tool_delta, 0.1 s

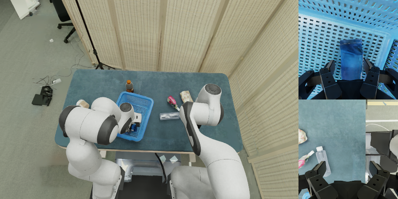R 289 950 390, 0 100 -3, -8 -3 -100, 85. L -116 1228 441, 0 100 -1, -3 -1 -100, 59. Camera 1255, 2 88 48, 100 -2 0

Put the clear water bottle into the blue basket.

R525507501501500500500 L501501473501500499501
